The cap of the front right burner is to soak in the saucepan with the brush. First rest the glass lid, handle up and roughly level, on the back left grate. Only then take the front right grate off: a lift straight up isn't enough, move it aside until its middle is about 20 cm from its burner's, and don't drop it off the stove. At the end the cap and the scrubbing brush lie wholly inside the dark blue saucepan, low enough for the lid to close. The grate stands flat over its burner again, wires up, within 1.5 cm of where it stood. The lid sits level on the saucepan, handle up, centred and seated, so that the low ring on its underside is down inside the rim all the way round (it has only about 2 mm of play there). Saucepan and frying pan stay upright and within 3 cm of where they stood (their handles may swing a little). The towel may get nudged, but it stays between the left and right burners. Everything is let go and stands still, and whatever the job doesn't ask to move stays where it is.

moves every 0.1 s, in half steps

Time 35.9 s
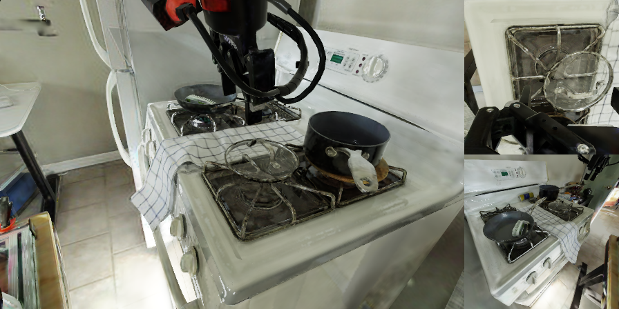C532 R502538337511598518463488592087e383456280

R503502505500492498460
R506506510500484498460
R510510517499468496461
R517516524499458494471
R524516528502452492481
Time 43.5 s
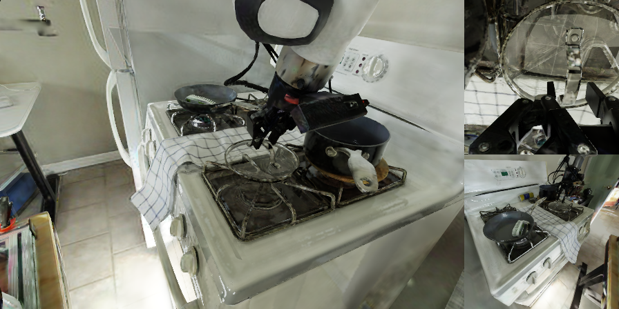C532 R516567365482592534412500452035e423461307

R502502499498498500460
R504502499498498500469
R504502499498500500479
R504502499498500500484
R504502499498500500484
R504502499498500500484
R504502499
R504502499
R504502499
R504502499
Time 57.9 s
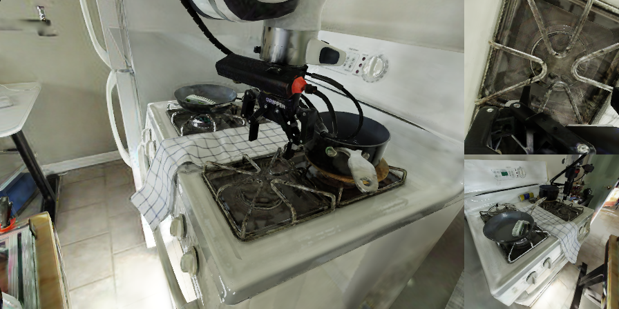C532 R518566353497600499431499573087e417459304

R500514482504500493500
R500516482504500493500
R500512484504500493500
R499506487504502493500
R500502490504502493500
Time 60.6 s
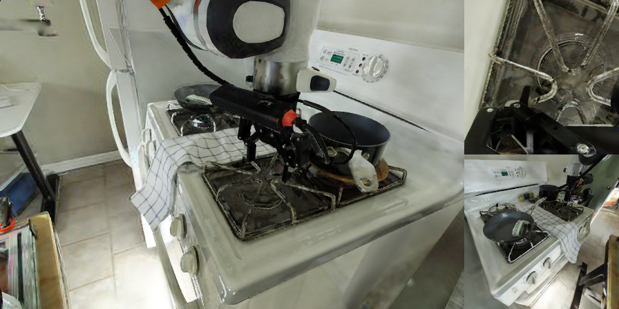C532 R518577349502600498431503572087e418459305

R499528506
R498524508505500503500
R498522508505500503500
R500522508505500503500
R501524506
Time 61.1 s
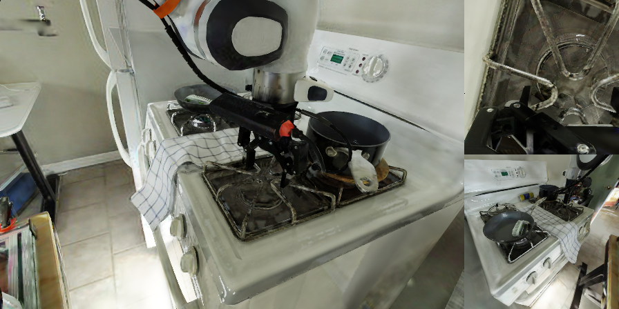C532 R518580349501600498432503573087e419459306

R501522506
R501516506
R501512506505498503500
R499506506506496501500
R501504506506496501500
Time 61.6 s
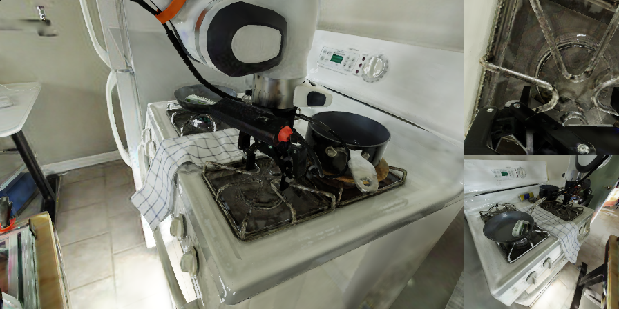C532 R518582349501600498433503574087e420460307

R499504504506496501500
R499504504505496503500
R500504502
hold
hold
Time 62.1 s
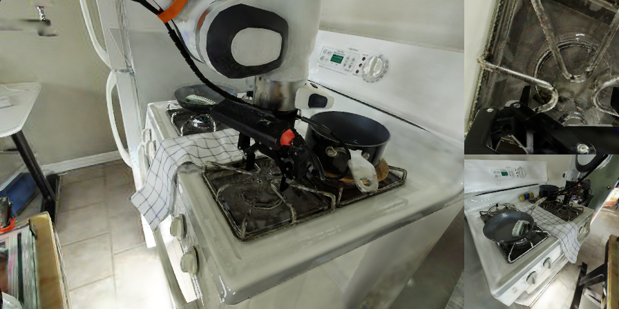C532 R518582349500600500431500573087e420460307

hold
R499500504
R499500504
hold
hold
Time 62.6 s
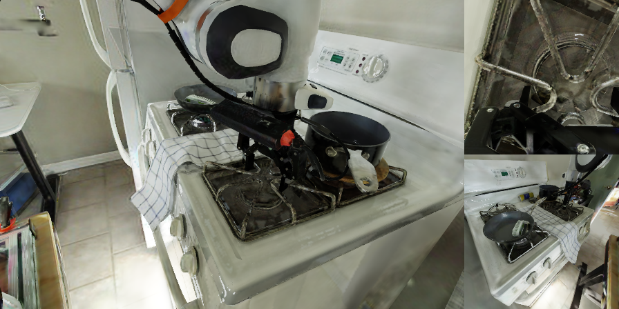C532 R518583350500600500431500572087e420460307

hold
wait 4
R502500500498502500460
R502500500498502500460
R502500500498502500460
R500500498498502500460
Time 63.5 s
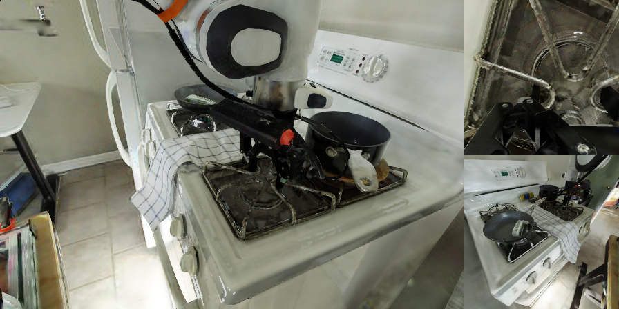C532 R518583351500600500431500572069e420460308

R501500494498502500460
R501500494498502500460
R501500494498502500460
R501500494
R501500496
R501500496
R501500496
R496484493
R492466492
R473438485
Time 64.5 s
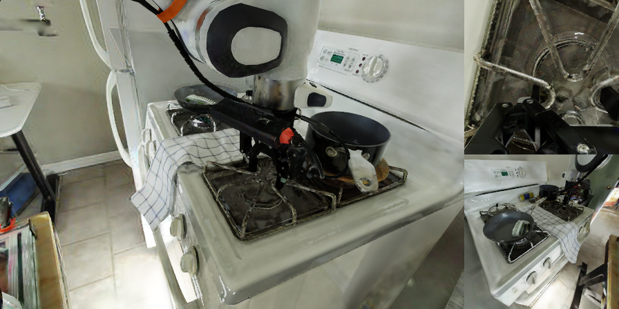C532 R518582350501600499432501573069e420460307

R456414479
R426412485
R401416491508496502490
R386432496510494500490
R376446510510494500490
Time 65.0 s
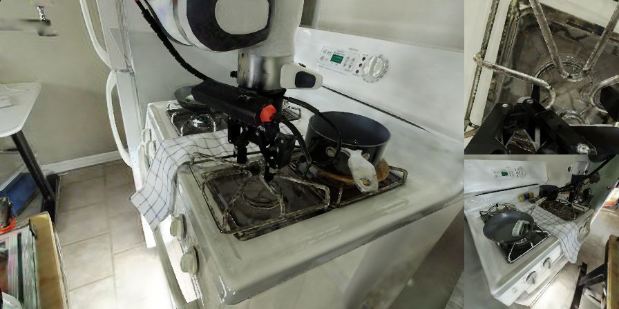C532 R509574346501600496434503575069e412457298

R372456521508494500490
R372462530508494500490
R382464548508492500490
R393464561508492500490
R405466570506494499490
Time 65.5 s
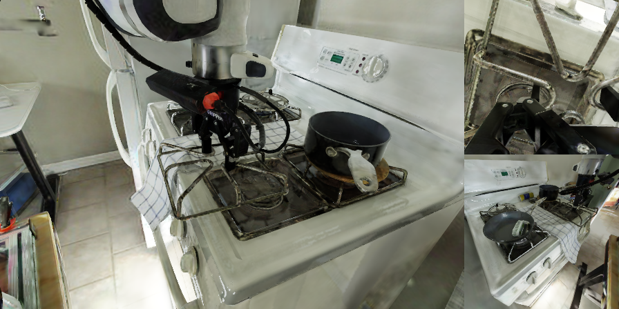C532 R491572352501600498433502575069e403455289

R418468579506494499490
R429470586504494501490
R434470589506494501490
R439478593506494501490
R443486594505496503490
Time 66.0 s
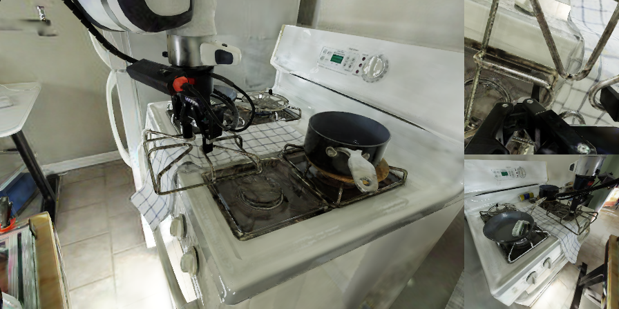C532 R480571366502600497433503574069e402455290

R452490590505496503490
R467490570505496503490
R481502553505496503490
R488510540508496502490
R492516535508496502490
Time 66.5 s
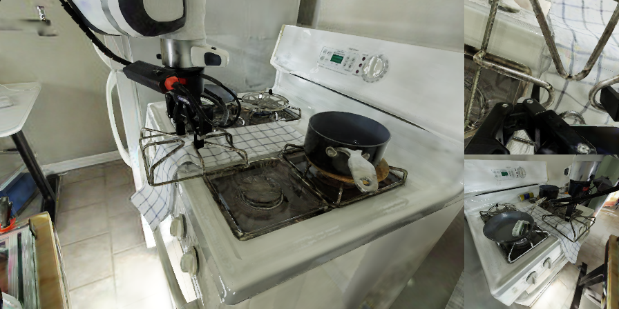C532 R476574373501600496433504574069e403455294

R490516533508496502490
R488512532508496502490
R487506530510496502490
R485504527510496502490
R486506523508496502490
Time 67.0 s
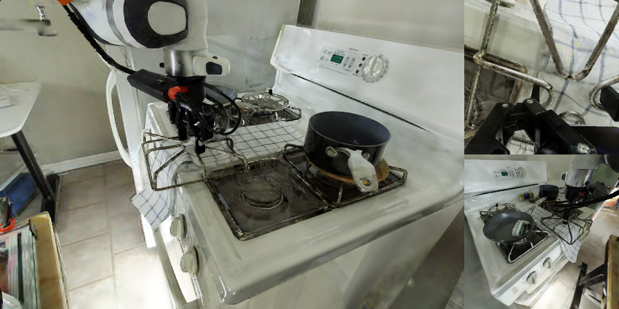C532 R476578375501600497433503574069e405455298

R485510521508496502490
R485512519508496502490
R484512517506496501490
R484510515506494501490
R482510514505494503490
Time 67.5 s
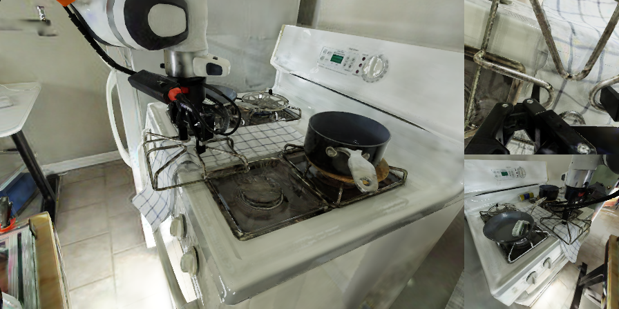C532 R476578376502600498433503574069e405455298

R482510514505494503490
R483510512505494503490
R483510510503494503490
R486508509503494503490
R486508507501494502490
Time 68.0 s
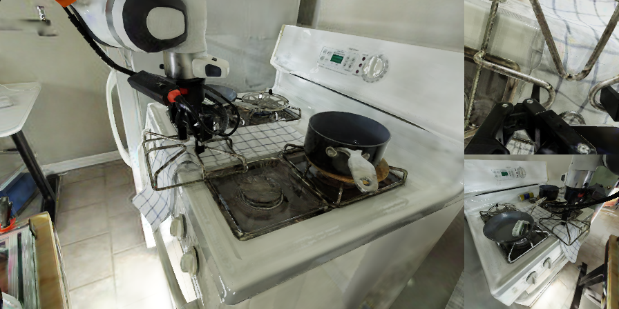C532 R475579378501600500433501574069e405455298

R489506504
R492504500
R495504497
R495504497
R495504497
R495504497
R495504497
R495504497
R495504497
R495504497
R495504497
R495504495
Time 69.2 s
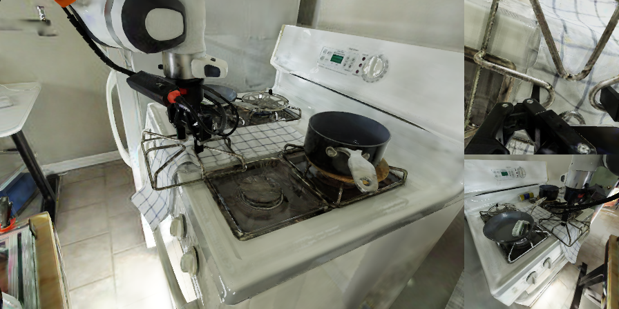C532 R475579378501600500432500573069e405455298

R495504495500500500519
R495504495500500500519
R495504495500500500519
R500498498500500500511
R508490500
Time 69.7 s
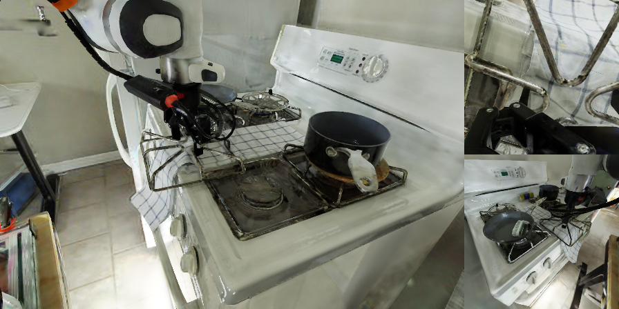C532 R473582378500600499431501572088e405455299

R510486500
R510486500
R510486500
R508488500
R507490497
R503494497
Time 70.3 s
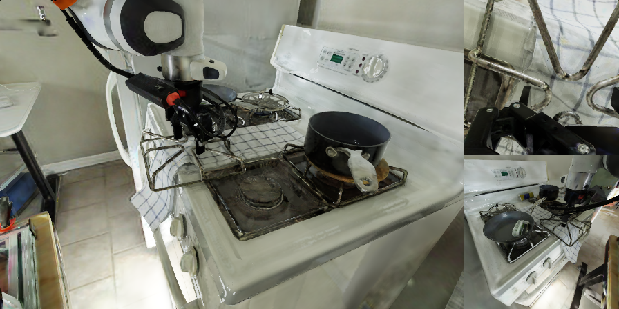C532 R474580378501600500432500573088e405455298

R500496498
R499472498
R497446497
R503410495498502501500
R511386490
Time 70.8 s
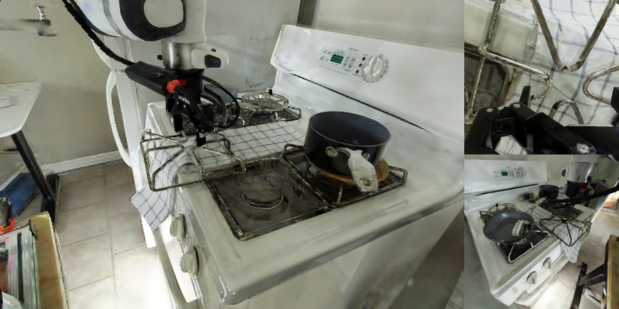C532 R475572378500600500432500573088e404455296

R536412478498512500500
R560448465498520500500
R577486452496526499500
R565508460496524501500
R568516465494526501500
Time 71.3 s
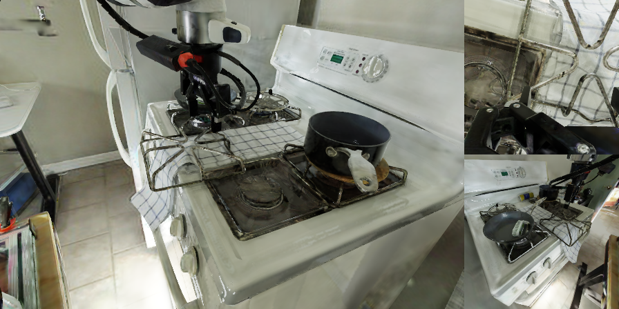C532 R485562371501600502440498580088e402455291

R573516470494526501500
R583516468494530501500
R569516475494526501500
R574518474494528501500
R576518475496530501500
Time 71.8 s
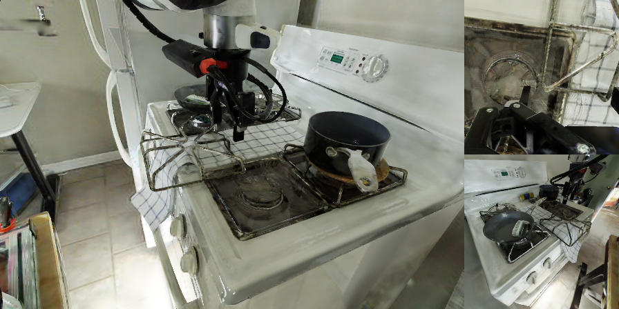C532 R498563364501600501452499588088e406455295

R585518471496532501500
R571516480497526503500
R573522478497526503500
R575526478497528503500
R582530474495530503500
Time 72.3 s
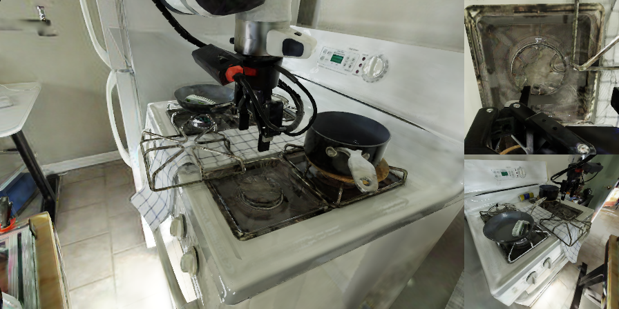C532 R511564357501600502466499594088e412457299

R568528481495524503500
R557540487495518503500
R544548496495514503500
R537552498498512501500
R535552500498510501500
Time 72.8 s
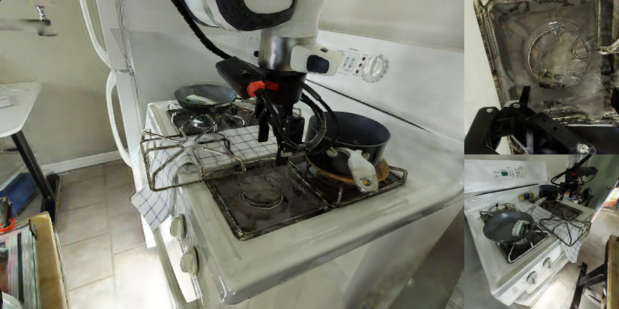C532 R520569352500600500474500597088e418459304

R534548502498508500500
R530538505
R525534506
R523532507
R521532507
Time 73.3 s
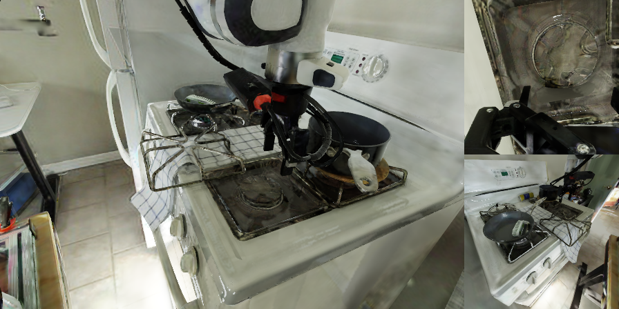C532 R522573351499600499477501597088e421460307

R521534507
R521534505
R519532507
R517526506
R515522508
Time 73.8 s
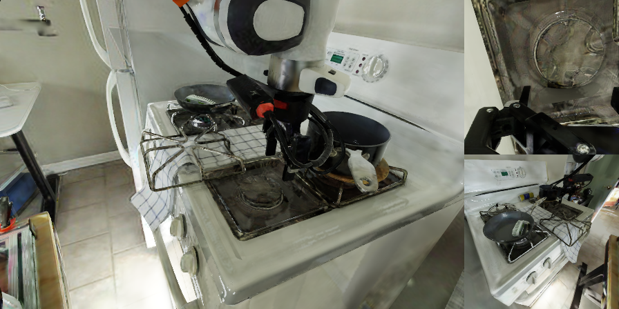C532 R524575351499600499477501597088e422461308

R514518509
R512518509
R510516509
R507512506
R503506503
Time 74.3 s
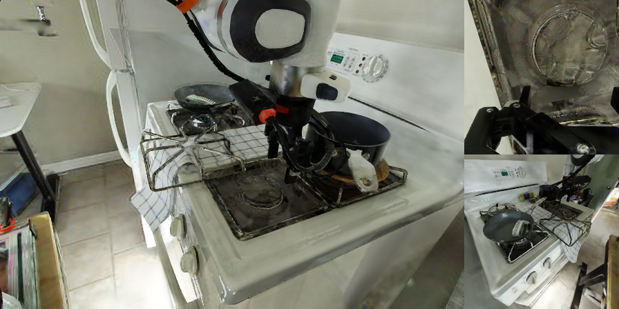C532 R525578351500600499477501597088e424462309

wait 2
R498496501
R496498501
R496498501
R496498501
R496498501
R496498501
R496498501
R496498501
R496516501
R495536503
R497552503
